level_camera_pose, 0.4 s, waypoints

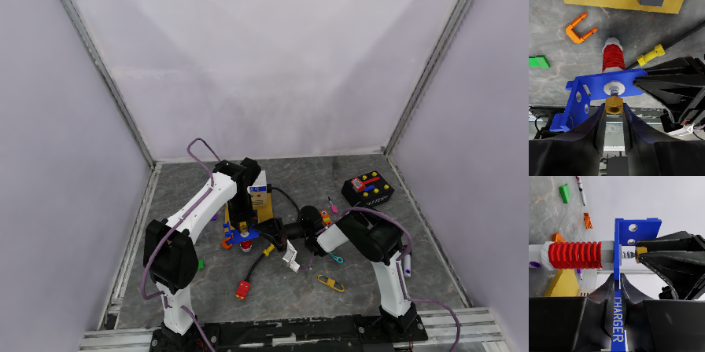R -39 767 417, -97 0 -25, 1 -100 -3, 6. L -79 726 406, 0 100 6, 99 -1 16, 22. Camera 893, -1 76 66, 100 2 0
R490692354403500475501400497006 L480681351500600506599499516022

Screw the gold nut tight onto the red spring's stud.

R490692354403499474501400498000 L480684352499600504599501515000
